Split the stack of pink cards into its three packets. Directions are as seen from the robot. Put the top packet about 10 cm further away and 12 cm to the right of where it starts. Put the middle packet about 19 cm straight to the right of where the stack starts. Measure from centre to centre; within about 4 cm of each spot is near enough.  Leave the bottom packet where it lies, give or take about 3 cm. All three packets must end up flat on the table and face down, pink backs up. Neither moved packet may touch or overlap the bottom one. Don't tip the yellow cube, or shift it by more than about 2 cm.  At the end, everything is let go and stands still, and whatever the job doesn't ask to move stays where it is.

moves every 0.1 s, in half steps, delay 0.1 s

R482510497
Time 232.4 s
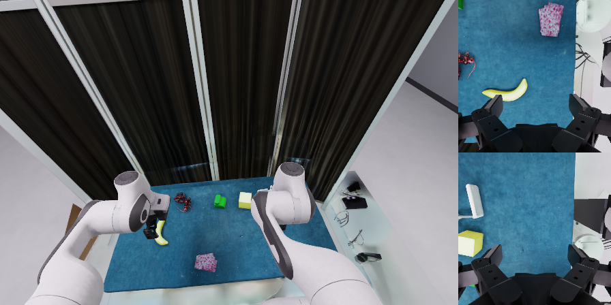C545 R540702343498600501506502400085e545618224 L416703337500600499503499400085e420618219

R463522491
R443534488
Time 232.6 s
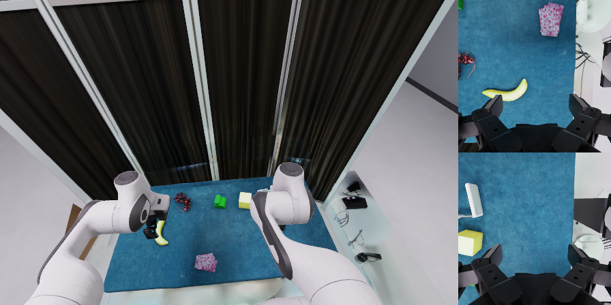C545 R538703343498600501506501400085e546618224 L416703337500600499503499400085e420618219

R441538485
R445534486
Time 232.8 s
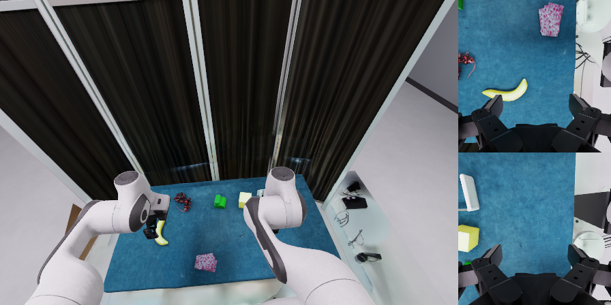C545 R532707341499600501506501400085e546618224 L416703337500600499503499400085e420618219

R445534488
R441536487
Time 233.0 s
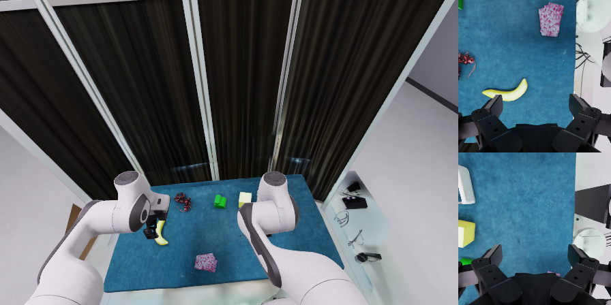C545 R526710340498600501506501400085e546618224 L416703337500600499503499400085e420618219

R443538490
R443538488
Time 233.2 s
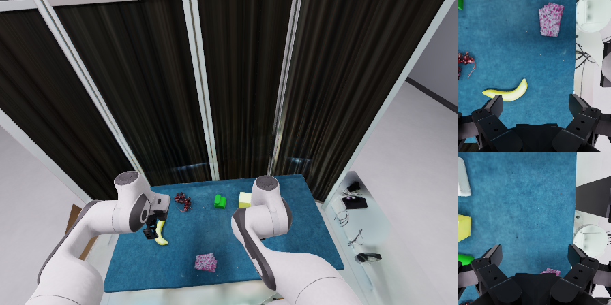C545 R520714338499600501506501400085e546618225 L416703337500600499503499400085e420618219

R443536488
R443536488
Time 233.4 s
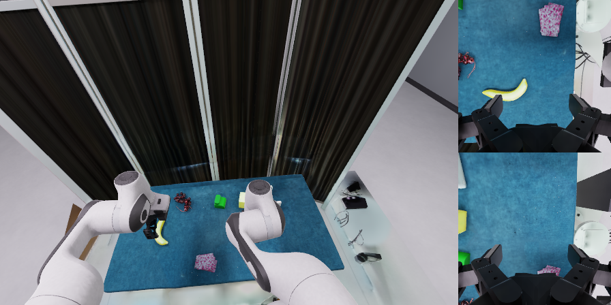C545 R514718337498600501506501400085e546617227 L416703337500600499503499400085e420618219

R445538490498502500500
R445540490
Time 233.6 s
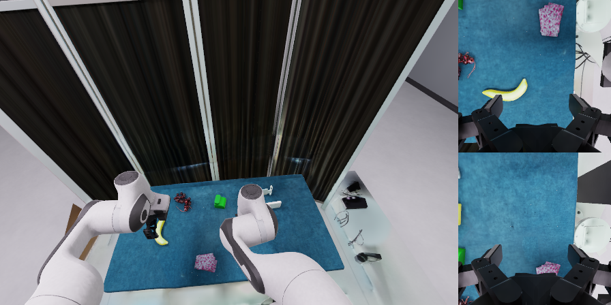C545 R508722336499600501506501400085e546616230 L416703337500600499503499400085e420618219

R443538490
R443538488
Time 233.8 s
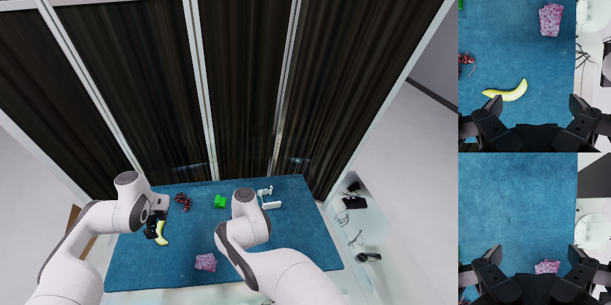C545 R503726334499600500505500400085e544614233 L416703337500600499503499400085e420618219

R445540486
R447542488
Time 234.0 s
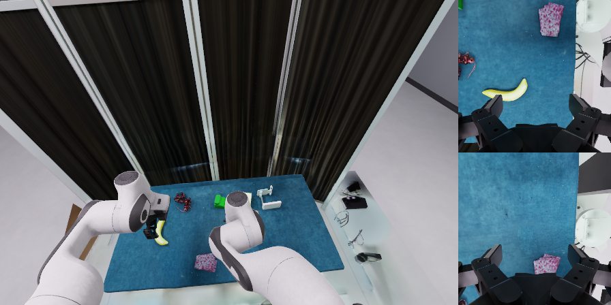C545 R497730333499600500505501400085e543613237 L416703337500600499503499400085e420618219

R445542490
R443540490
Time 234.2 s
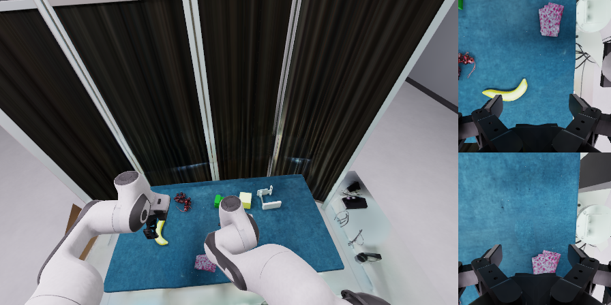C545 R491734332499600501505501400085e541612242 L416703337500600499503499400085e420618219

R445540490
R447542488
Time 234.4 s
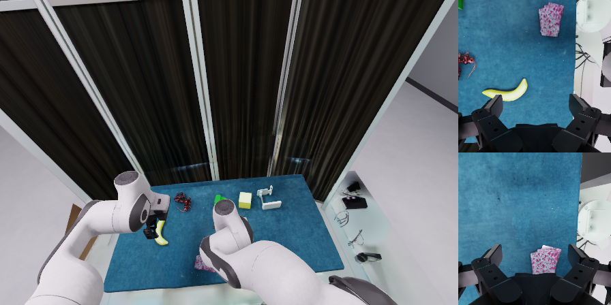C545 R486738330499600501505501400085e539611247 L416703337500600499503499400085e420618219

R447544490
R447542490
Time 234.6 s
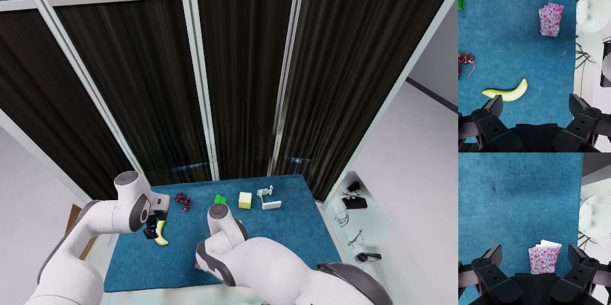C545 R480743329498600500505500400085e536611252 L416703337500600499503499400085e420618219

R447542490500500498500
R449544490
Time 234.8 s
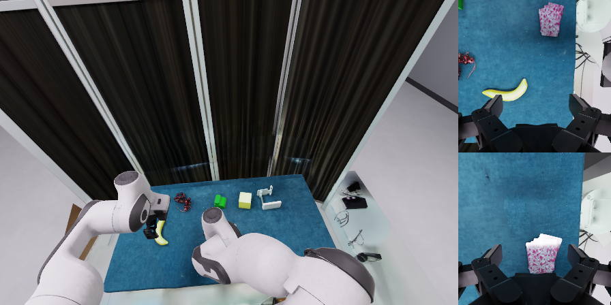C545 R475747328499600500505500400085e533611258 L416703337500600499503499400085e420618219

R450546492
R454546495
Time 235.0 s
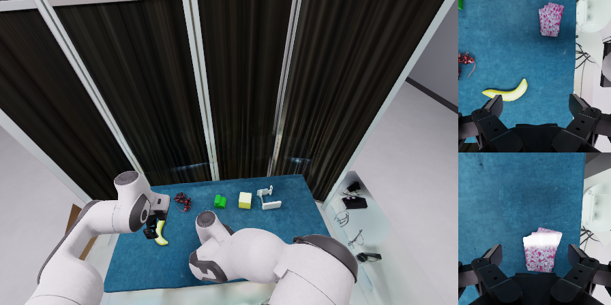C545 R469751326499600500506500400085e530611265 L416703337500600499503499400085e420618219

R462538495
R466532495
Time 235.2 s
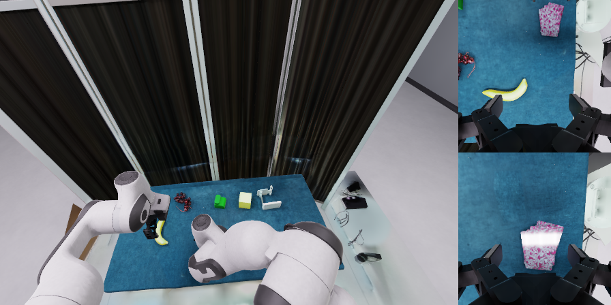C545 R465756325499600500505500400085e528612272 L416703337500600499503499400085e420618219

R472526496
R478520496
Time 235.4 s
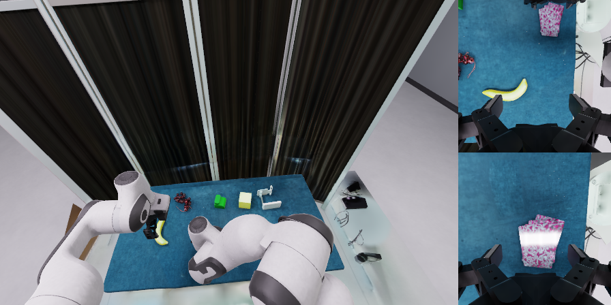C545 R462759325499600500505500400085e526614278 L416703337500600499503499400085e420618219

R482516497
R488514499
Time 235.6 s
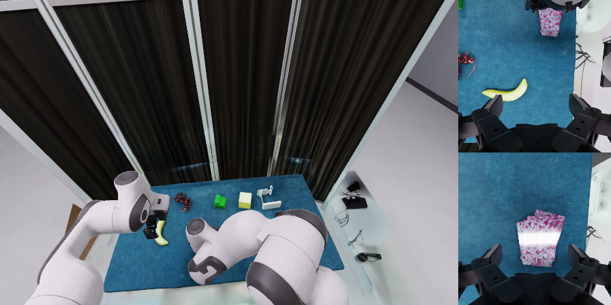C545 R460761324499600500505500400085e525615281 L416703337500600499503499400085e420618219

R488514499
R490514499
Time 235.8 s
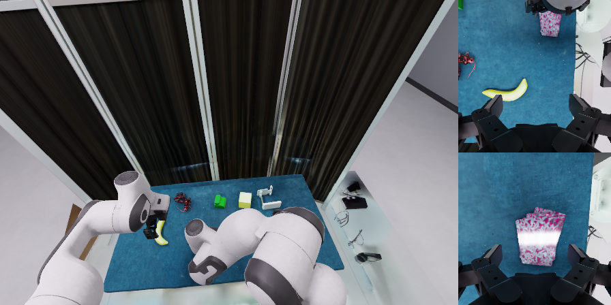C545 R458762324499600500505500400085e525615283 L416703337500600499503499400085e420618219

R488510499
R488510499
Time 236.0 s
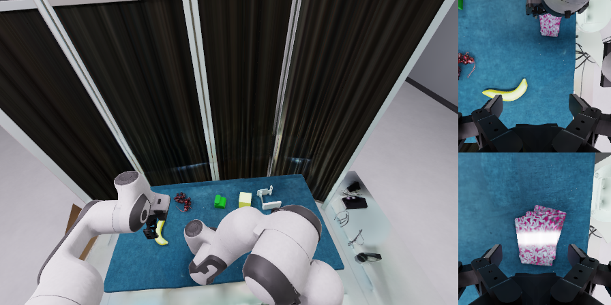C545 R457764324499600500505500400085e524616285 L416703337500600499503499400085e420618219

R490510499
R496508500
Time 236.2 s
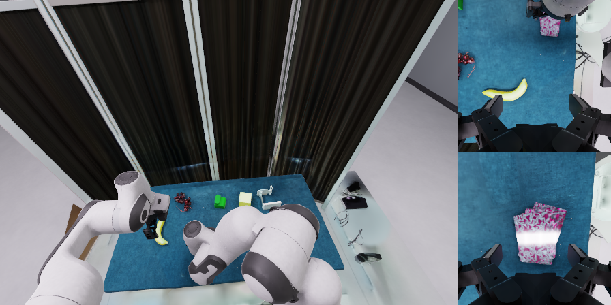C545 R456764323499600500505500400085e523617286 L416703337500600499503499400085e420618219

hold
hold
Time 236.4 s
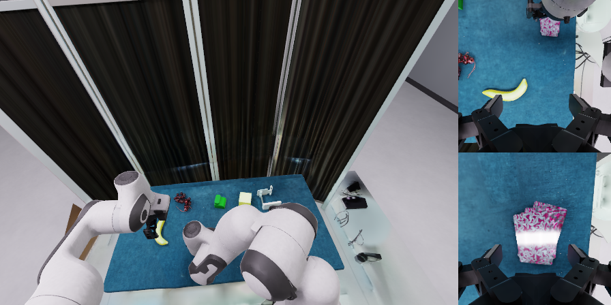C545 R456765324499600500505500400085e523617287 L416703337500600499503499400085e420618219

hold
R498514498
R496526496
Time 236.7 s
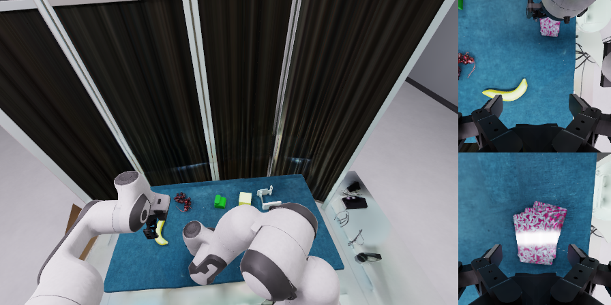C545 R456765323499600500505500400085e523617287 L416703337500600499503499400085e420618219

R492544493
R492548497
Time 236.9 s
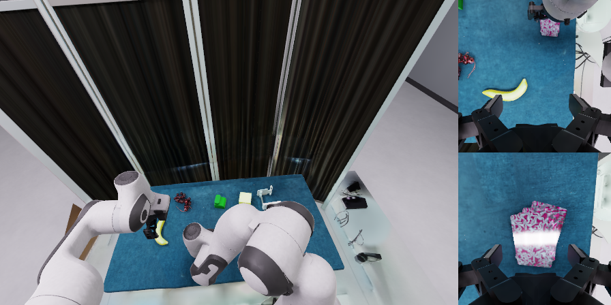C545 R456769323499600500505500400085e521619290 L416703337500600499503499400085e420618219

R496540500
R498530502
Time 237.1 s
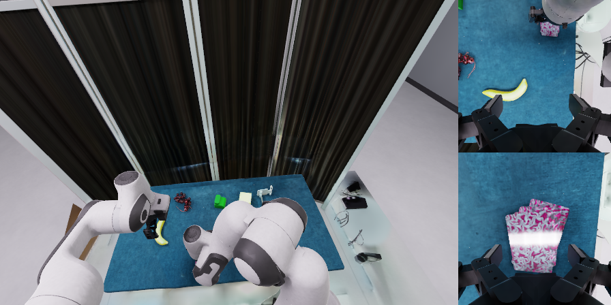C545 R455774322499600500505500400085e519621294 L416703337500600499503499400085e420618219

R500518504
R498514502
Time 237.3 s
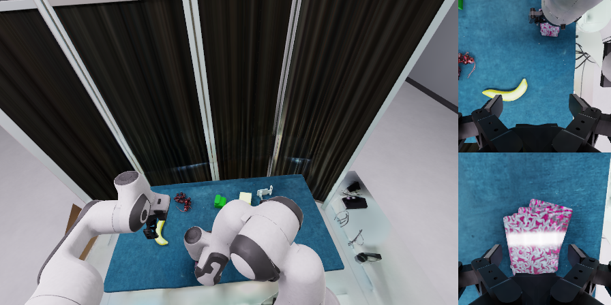C545 R455776322499600500505500400085e517623296 L416703337500600499503499400085e420618219

R498508500
R498504500
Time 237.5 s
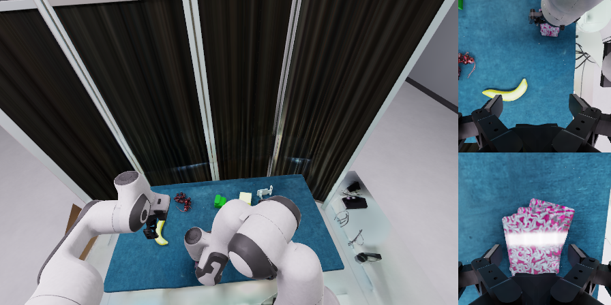C545 R455777322499600500505500400085e516624296 L416703337500600499503499400085e420618219

R498504500500500500468
R500504502500500500468
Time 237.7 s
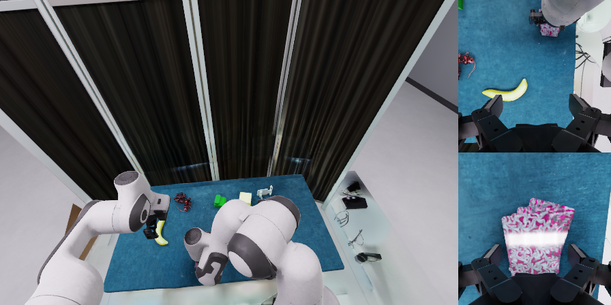C545 R455778322499600500505500400084e516624297 L416703337500600499503499400085e420618219

R500502502500500500471
R500500500500500500480
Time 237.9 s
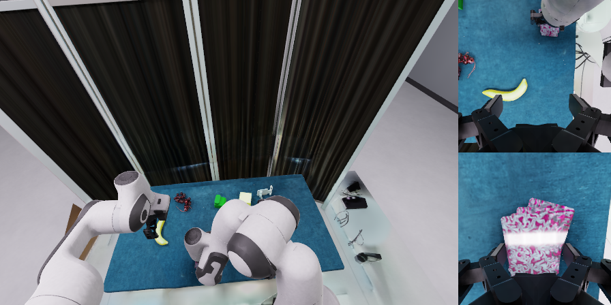C545 R455778322499600500505501400072e516624297 L416703337500600499503499400085e420618219

R502504498498500500484
R502504498498500500484
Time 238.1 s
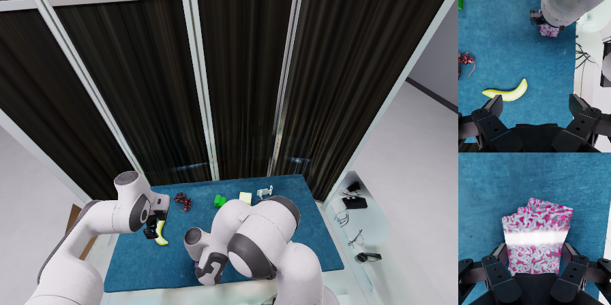C545 R455777323499600501505501400070e516624297 L416703337500600499503499400085e420618219

R500502498498500500484
R500502498
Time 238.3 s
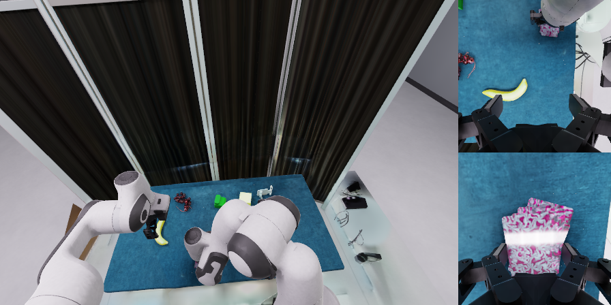C545 R455777323499600500505500400070e516624297 L416703337500600499503499400085e420618219

R500496498
R500488498
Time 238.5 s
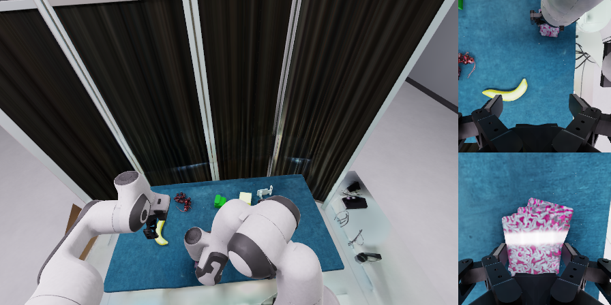C545 R455777322499600500505500400070e516624297 L416703337500600499503499400085e420618219

R500472500
R502456502
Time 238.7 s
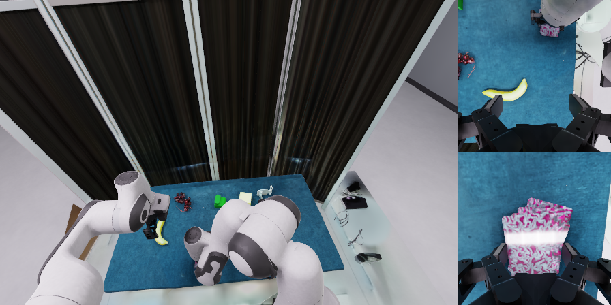C545 R455777322499600499505499400070e517623296 L416703337500600499503499400085e420618219

R502468500
R502488498
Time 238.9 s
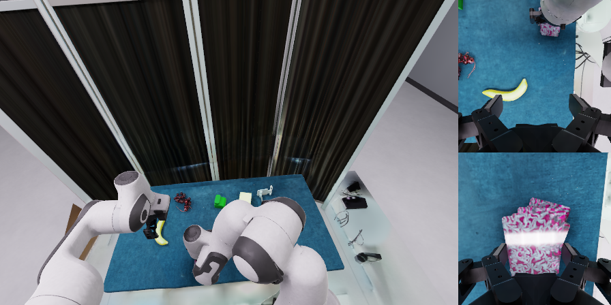C545 R455772323499600500505500400070e519621294 L416703337500600499503499400085e420618219

hold
hold
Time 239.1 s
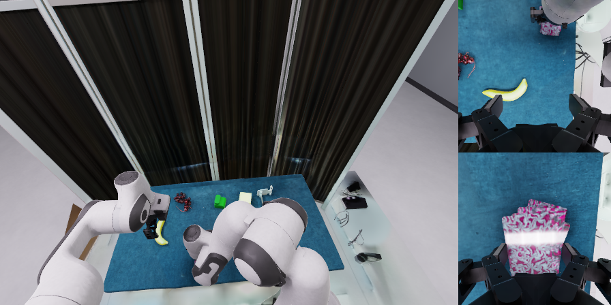C545 R455772322500600499505499400070e519621293 L416703337500600499503499400085e420618219

R498496504
R498496502
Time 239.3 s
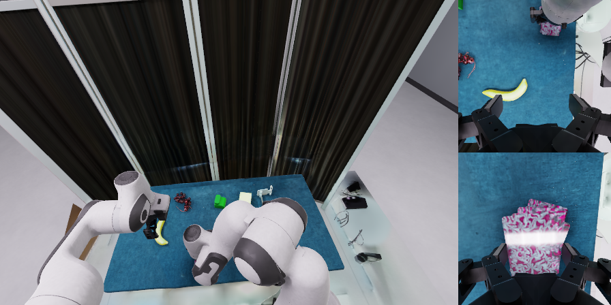C545 R455772322499600499505499400070e519621293 L416703337500600499503499400085e420618219

hold
hold
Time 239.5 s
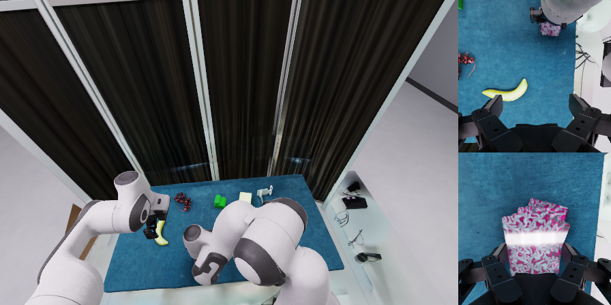C545 R455772322499600500505500400070e519621293 L416703337500600499503499400085e420618219

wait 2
R513494511
R526488524
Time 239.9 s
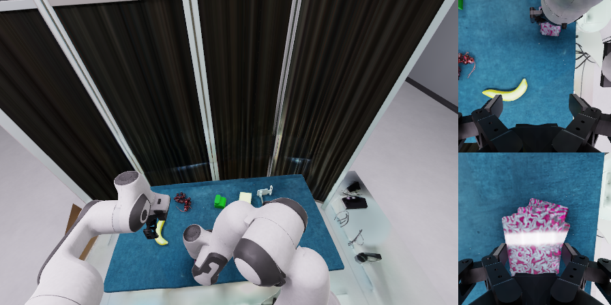C545 R455772322499600500505500400070e519621293 L416703337500600499503499400085e420618219

R543486541
R549490548498500500490
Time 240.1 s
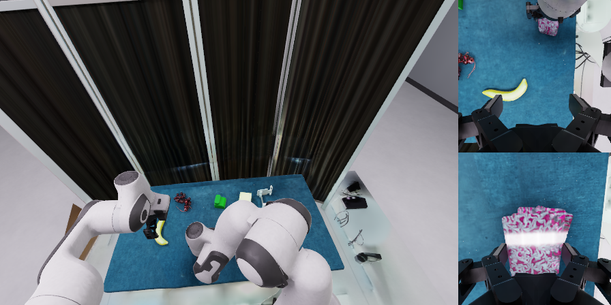C545 R459770326499600500505500400070e522620292 L416703337500600499503499400085e420618219

R539494537
R539498537
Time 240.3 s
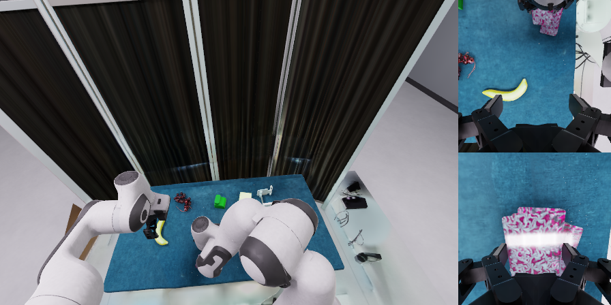C545 R464769331500600500505500400070e524619292 L416703337500600499503499400085e420618219

R541500541
R541502541498500500490
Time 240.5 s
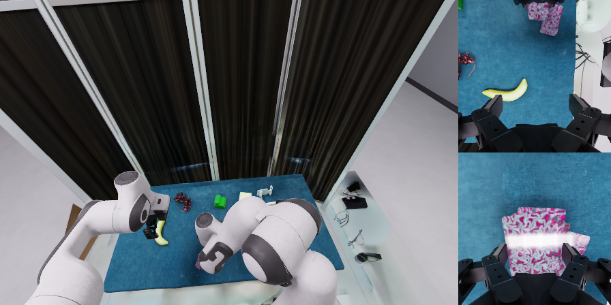C545 R468769335500600499505499400070e526619292 L416703337500600499503499400085e420618219

R541506543
R537512537
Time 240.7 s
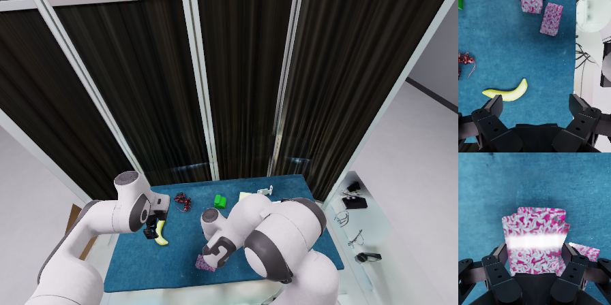C545 R472769339500600499505499400070e527619293 L416703337500600499503499400085e420618219

R537514539
R530518532498500502490
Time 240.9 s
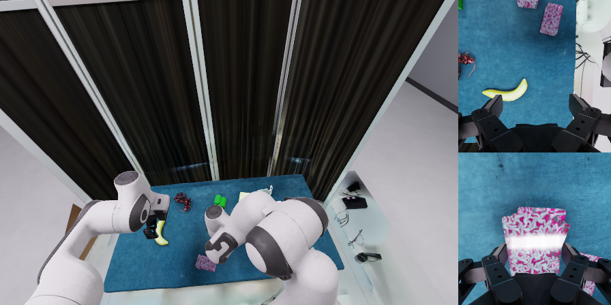C545 R477770343500600498505498400070e529619295 L416703337500600499503499400085e420618219

R518518523
R515516519
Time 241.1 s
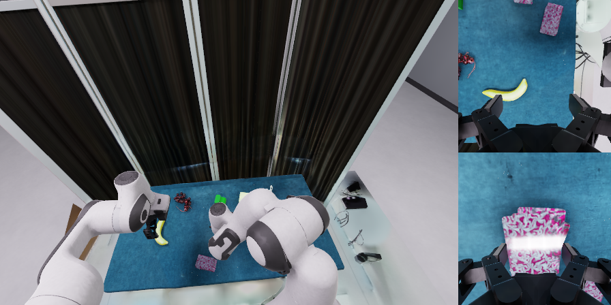C545 R480772346500600498505498400070e530620298 L416703337500600499503499400085e420618219

R513514517
R507508511
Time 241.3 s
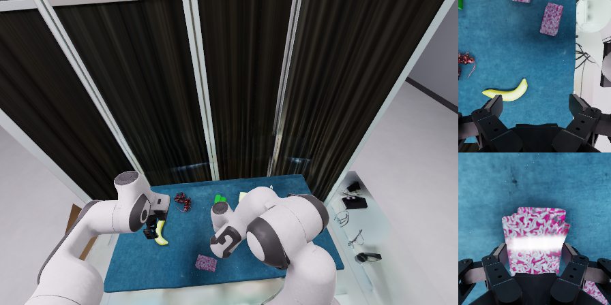C545 R481774348500600497505498400070e530621300 L416703337500600499503499400085e420618219

R503510508
R504512506
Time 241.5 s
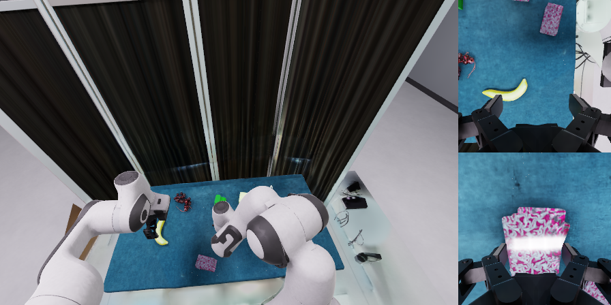C545 R482774349500600498505498400070e530622301 L416703337500600499503499400085e420618219

R504518506
R504518506
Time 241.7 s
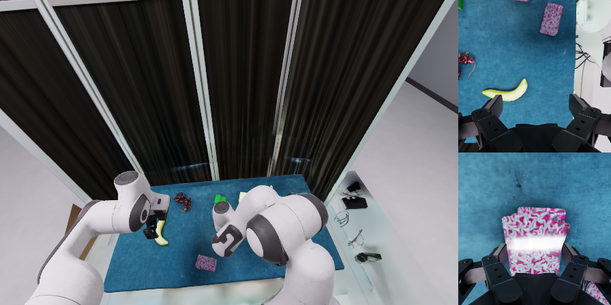C545 R482775349500600497505497400070e530622302 L416703337500600499503499400085e420618219

R500510506
R500506504
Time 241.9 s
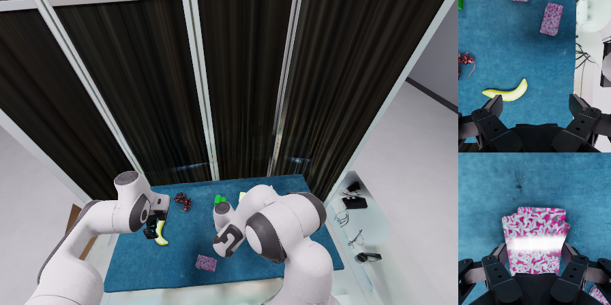C545 R483777349499600497505497400070e530623303 L416703337500600499503499400085e420618219

R500506502
R500508500
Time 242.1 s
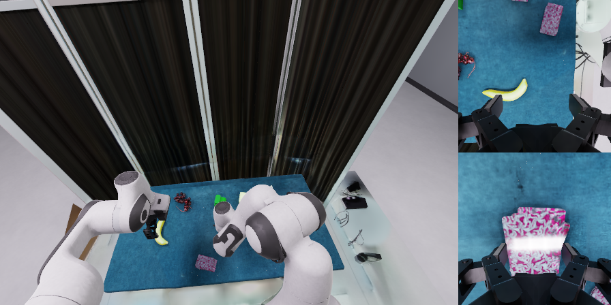C545 R483777350500600497505498400070e530624303 L416703337500600499503499400085e420618219

R500506502
R498504502
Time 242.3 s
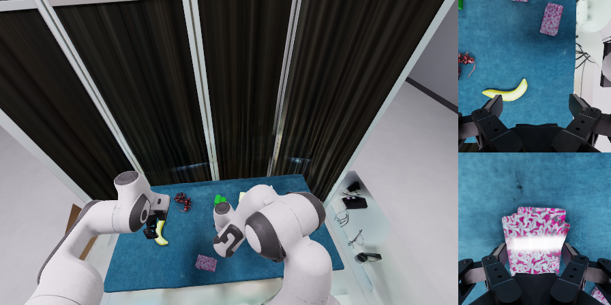C545 R483778349500600498505498400070e529624303 L416703337500600499503499400085e420618219

R498504502
R498504502
R498504502
R498504502
R498504502
R498504502
R498504502
R498504502
R498504502
R498504502
R498504502498500500516
